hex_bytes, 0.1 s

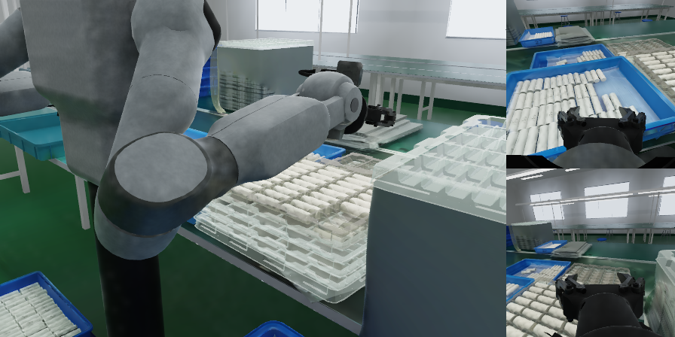R 250 218 952, 42 27 86, 89 2 -45, 89. L -315 366 1305, 69 61 40, 51 -1 -86, 89. Camera 567, 0 33 94, 100 0 0

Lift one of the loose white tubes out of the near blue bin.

800800800800800800000828815858800800800000
